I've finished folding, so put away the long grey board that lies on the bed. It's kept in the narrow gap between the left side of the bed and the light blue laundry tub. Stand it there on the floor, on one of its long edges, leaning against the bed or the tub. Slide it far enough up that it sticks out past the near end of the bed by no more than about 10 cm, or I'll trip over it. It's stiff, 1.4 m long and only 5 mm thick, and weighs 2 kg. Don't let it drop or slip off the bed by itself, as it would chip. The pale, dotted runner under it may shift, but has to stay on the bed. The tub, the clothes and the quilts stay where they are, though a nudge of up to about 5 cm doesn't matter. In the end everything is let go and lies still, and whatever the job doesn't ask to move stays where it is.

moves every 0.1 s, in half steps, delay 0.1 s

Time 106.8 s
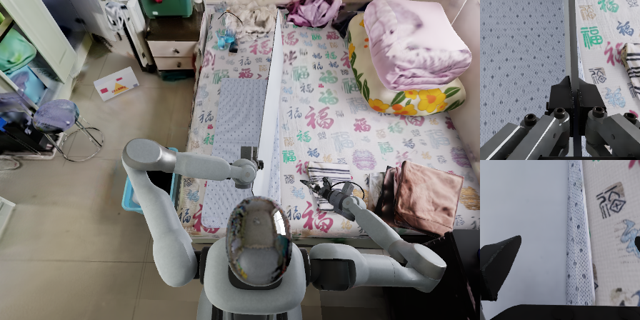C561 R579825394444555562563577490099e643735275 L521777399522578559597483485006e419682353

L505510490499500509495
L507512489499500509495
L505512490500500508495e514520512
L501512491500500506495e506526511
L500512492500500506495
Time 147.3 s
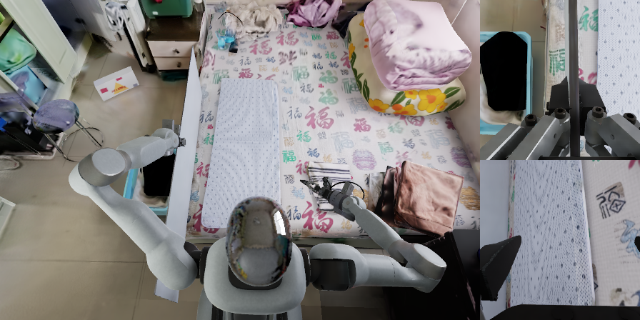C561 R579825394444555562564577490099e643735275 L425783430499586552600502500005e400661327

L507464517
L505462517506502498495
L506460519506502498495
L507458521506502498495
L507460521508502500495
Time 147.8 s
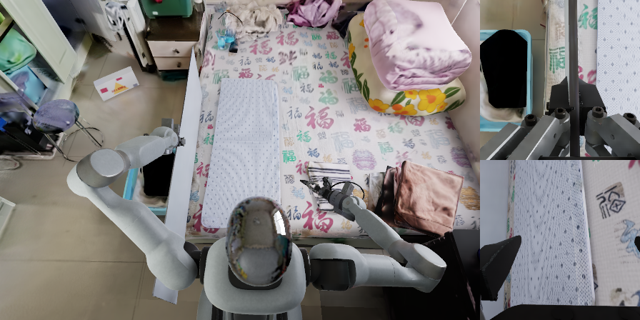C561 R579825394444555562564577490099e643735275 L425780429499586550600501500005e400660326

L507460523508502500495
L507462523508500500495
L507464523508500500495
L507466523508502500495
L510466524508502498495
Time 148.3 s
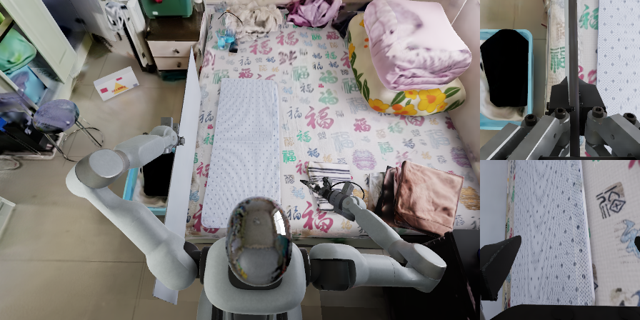C561 R579825394444555562564577490099e643735275 L425779429498586550600502500005e400659325

L510468524508502498495
L507470523508502500495
L507472521508502500495
L500500500500500500495
L500500500
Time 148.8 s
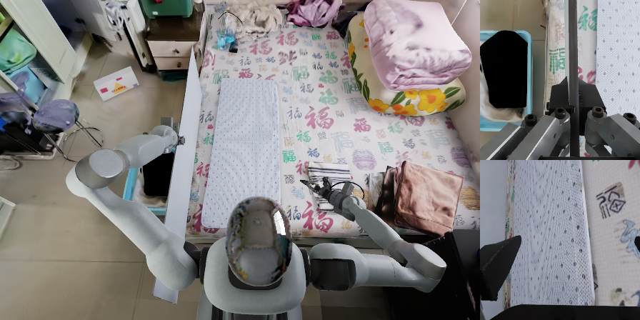C561 R579825394444555562564577490099e643735275 L425780429499587550600501500005e400659325

L501496504
L501498504
L501498504
L501498504
L501496504
L501496502
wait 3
L501496502
L501496504
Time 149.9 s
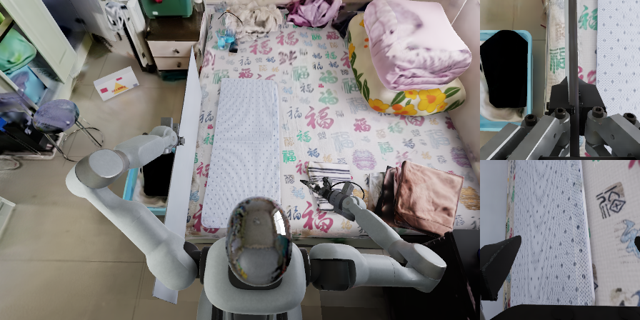C561 R579825394444555562564577490099e643735275 L425779429499586551600501500005e400659325

L503494503
L504492505
L504488507
L505484509
L504484511
L504484511
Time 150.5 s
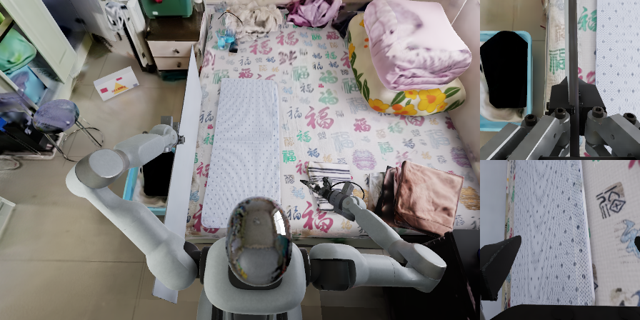C561 R579825394444555562564577490099e643735275 L425777430499586551600501500005e400659325

L506486511
L505488509
L504490507
L501492504
L503494503
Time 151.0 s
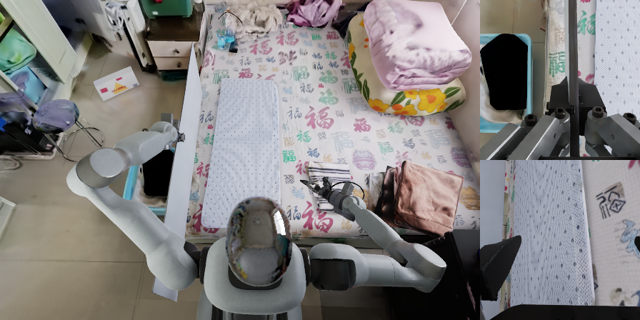C561 R579825394444555562564577490099e643735275 L426775432499586551600501500005e401658325

L503496503
L503498501
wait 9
L498500501
L496500501
L492500500
L489500499
L482500497
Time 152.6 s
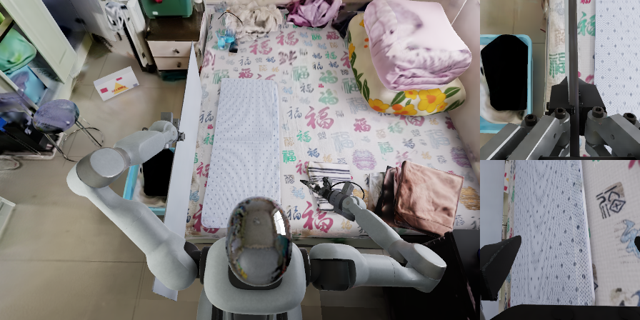C561 R579825394444555562564577490099e643735275 L426775432499586551600501500005e401658325

L476502497
L468502499
L466502500
L464500499
L463500497
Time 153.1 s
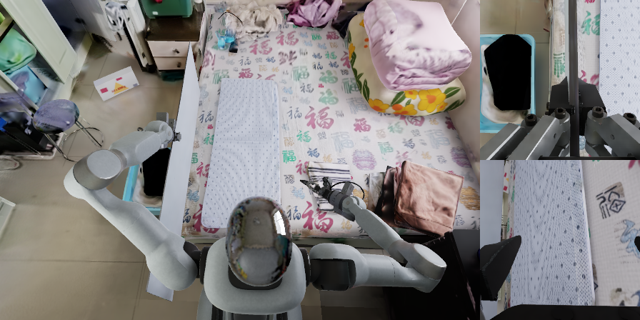C561 R579825394444555562564577490099e643735275 L420775432499586551600501500005e399659323

L460500498502498499495
L455502497
L453502498
L454500500
L456500499
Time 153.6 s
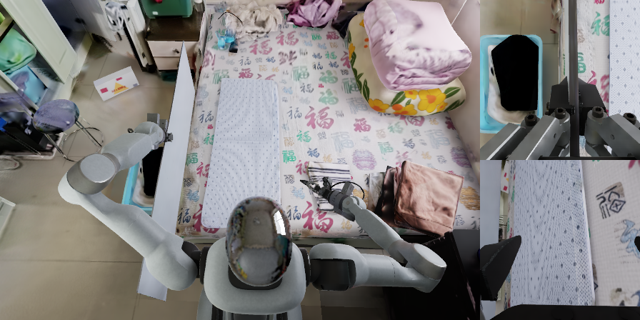C561 R579825394444555562564577490099e643735275 L410775432499586551600501500005e395660321

L456500499502498499495
L458500499e498496492
L461500497e500494494
L477500499
L482498502
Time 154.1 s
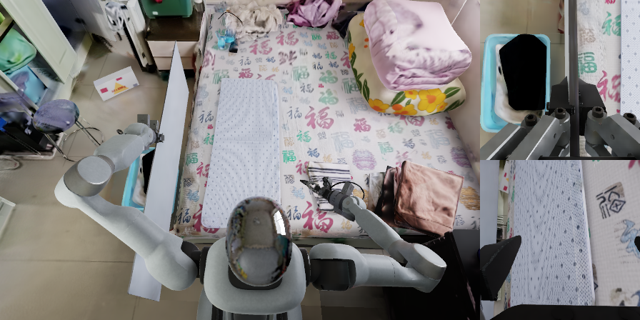C561 R579825394444555562564577490099e643735275 L402775431498585552600501501005e394660319

L481498500
L480500498
L479502498503498501495
L480502498
L485502498
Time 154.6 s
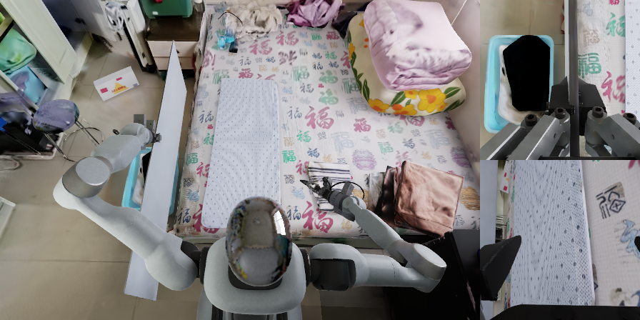C561 R579825394444555562564577490099e643735275 L398775432498585553600501501005e393661318

L489500499
L489500499
L487500500
L487500500
L491502499
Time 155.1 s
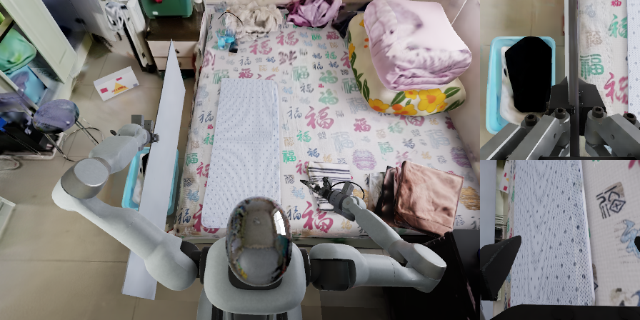C561 R579825394444555562564577490099e643735275 L396775432498585553600501501005e392661317

L495502497
hold
hold
hold
hold
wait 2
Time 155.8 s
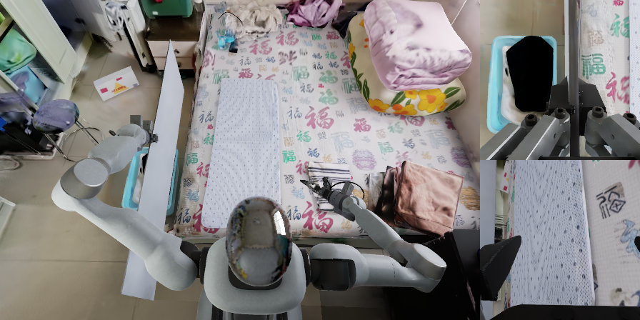C561 R579825394444555562564577490099e643735275 L395775432499585553600501501005e392662318

hold
L501502502
L500506500
L500512500
L500518500
L502526499
L502530499
L503532501
L501534502
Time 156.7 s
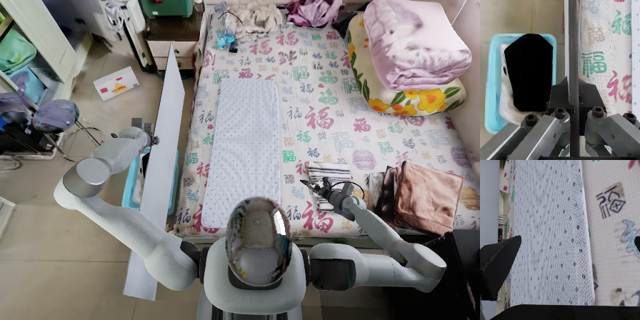C561 R579825394444555562564577490099e643735275 L395781431499585553600501501005e392664320

L501534502
L501536502
L500536500
L500536500
L501534502
